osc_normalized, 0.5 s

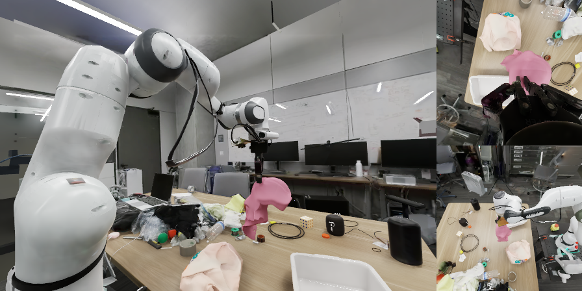R 616 -104 386, -2 3 -100, 96 28 -1, 11. Camera -87 -398 519, 81 58 3, 58 -81 -5

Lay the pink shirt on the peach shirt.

[0.076, 0.787, -0.094, 0.004, 0.004, -0.096, 1.00]
